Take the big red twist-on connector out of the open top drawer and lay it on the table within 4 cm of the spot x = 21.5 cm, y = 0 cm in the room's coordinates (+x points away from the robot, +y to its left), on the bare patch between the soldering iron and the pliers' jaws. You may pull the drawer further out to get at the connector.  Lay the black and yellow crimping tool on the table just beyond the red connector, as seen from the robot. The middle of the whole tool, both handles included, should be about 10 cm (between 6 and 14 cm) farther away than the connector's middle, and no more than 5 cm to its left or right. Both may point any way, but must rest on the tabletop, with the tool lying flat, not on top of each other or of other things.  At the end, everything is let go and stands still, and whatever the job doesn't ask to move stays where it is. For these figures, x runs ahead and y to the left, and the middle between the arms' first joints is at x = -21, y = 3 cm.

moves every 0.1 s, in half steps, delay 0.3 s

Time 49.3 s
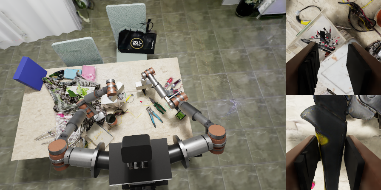C571 R503822377500600500597500525025e557752321 L451779345501600501444501417027e391748320

R483502470500462500490
R483506470500464500490
R486516477500470500490
R490526483500476500490
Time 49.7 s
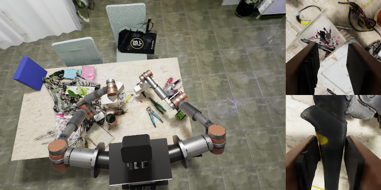C571 R499823370500600500586500552025e558754320 L451779345501600501444501417027e391748320

R495528489500488500490
R498528496
R500516498e505496507
Re505496509
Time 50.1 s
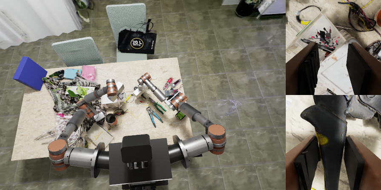C571 R497827365501600499573500568025e558755318 L451779345501600501444501417027e391748320

hold
hold
hold
R500502502
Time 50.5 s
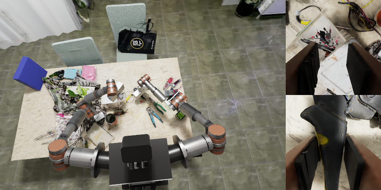C571 R496830364501600499572500569025e558755318 L451779345501600501444501417027e391748320

R500504500
R500504500
R500504500
R500504500
R500506500
